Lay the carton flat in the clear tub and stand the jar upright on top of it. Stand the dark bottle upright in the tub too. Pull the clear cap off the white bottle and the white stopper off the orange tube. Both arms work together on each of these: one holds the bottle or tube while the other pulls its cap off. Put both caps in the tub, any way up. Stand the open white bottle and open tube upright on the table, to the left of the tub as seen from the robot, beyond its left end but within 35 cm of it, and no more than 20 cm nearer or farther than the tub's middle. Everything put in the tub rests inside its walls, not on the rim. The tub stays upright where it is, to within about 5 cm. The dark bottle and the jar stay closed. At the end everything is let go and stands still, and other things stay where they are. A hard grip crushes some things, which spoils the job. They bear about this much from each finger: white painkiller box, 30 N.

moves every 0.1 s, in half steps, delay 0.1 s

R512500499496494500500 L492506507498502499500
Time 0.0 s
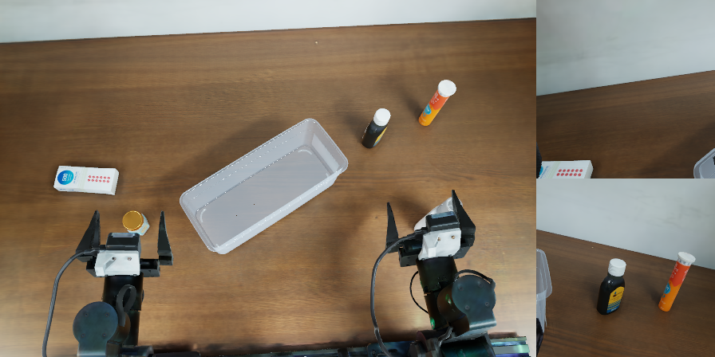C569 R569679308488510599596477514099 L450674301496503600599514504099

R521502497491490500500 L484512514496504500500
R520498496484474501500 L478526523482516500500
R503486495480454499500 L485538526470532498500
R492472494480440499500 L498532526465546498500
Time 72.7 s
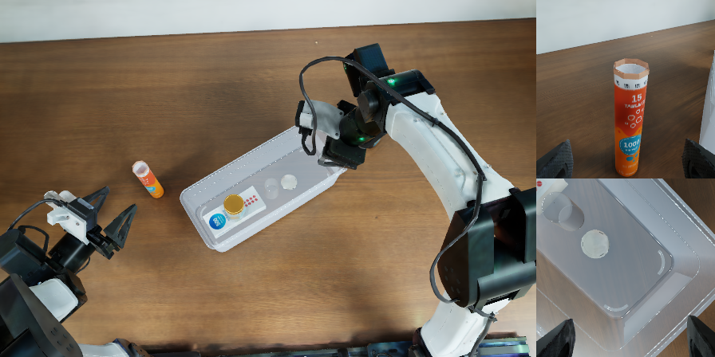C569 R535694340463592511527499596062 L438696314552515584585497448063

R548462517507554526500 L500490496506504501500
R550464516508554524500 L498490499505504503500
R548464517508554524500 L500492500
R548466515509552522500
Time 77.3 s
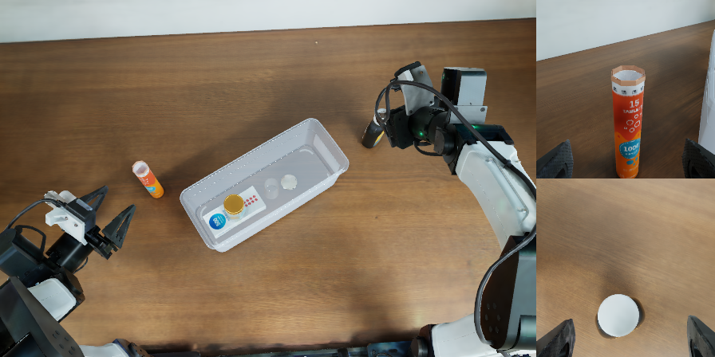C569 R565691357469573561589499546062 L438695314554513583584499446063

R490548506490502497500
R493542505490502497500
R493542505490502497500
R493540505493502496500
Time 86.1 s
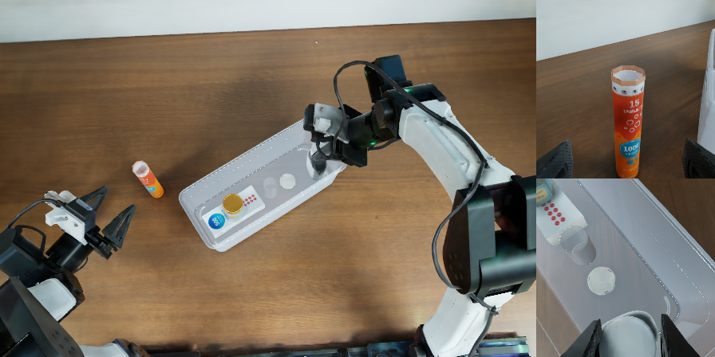C569 R529698340436577504505499600035 L438695314554513583584499446063

R498500495499500502521
R495482502
R496480503
R496480503
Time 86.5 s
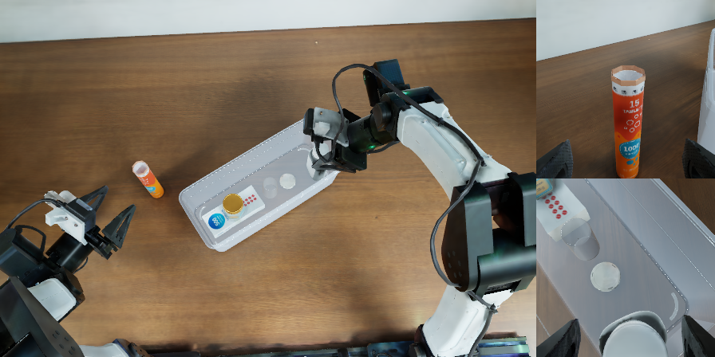C569 R529700339437578502505502600056 L438695314554513583584499446063

R496472503
R499462502
R502444501
R504424506506500505500
R505404518513500506500
R504394520514498507500
R505402518514498507500
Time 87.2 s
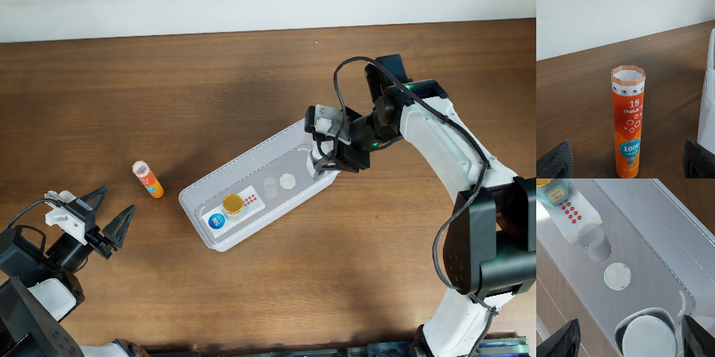C569 R530694337438578498504506600056 L438695314554513583584499446063

R506412519514500507500
R504426515514500507500
R503432513513500506500
R501442512513500506500
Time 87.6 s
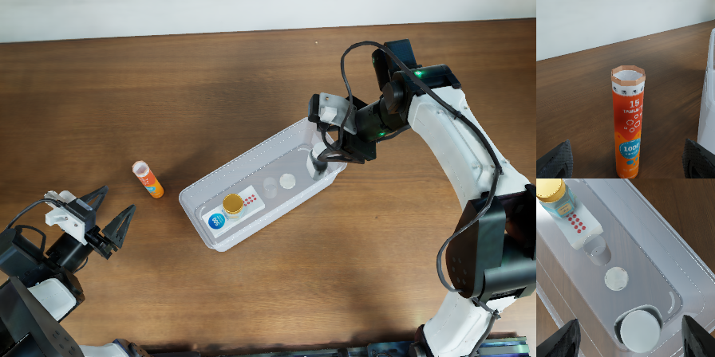C569 R530687337438578499504504600056 L438695314554513583584499446063

R503450513513500506500
R501456512511500505500
R501458512511500505500
R501458512511500505500
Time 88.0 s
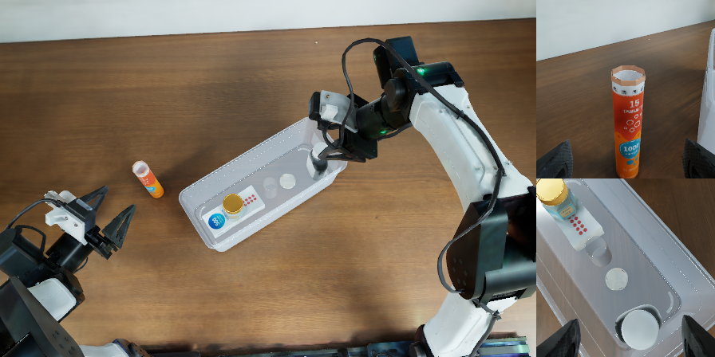C569 R530686338437578500504504600056 L438695314554513583584499446063

R501460512511500505500
R500464509511500505500
R500476504506498505500
R500490500
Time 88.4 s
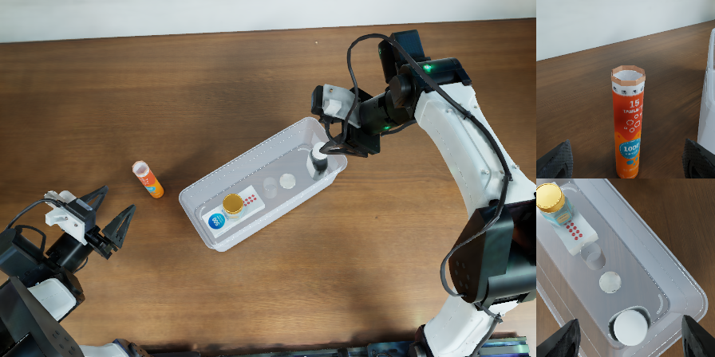C569 R531681339436577503504499600056 L438695314554513583584499446063

hold
hold
hold
R500504500
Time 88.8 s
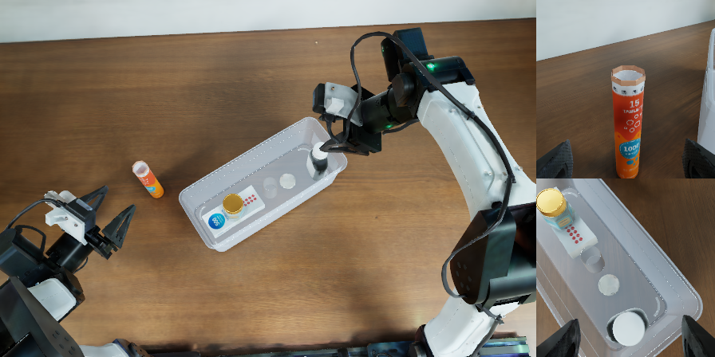C569 R531680339435576503504499600056 L438695314554513583584499446063

R500504500
R500504500
hold
hold
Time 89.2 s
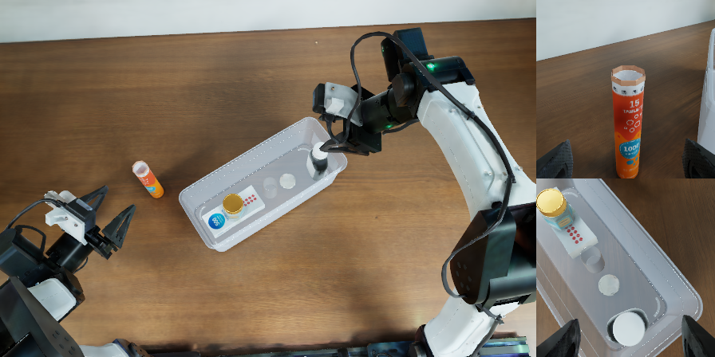C569 R531680339435576503503499600056 L438695314554513583584499446063

hold
hold
hold
hold
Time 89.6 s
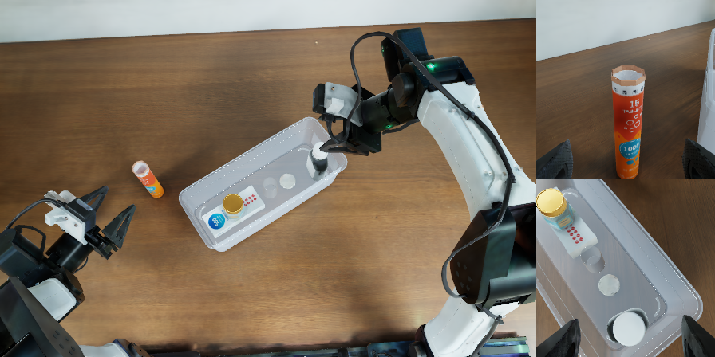C569 R531680339435576503503499600056 L438695314554513583584499446063

hold
hold
hold
hold
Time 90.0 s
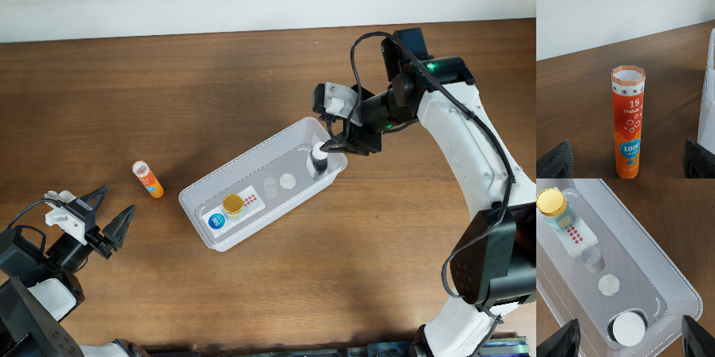C569 R531680339435576503503499600056 L438695314554513583584499446063

done
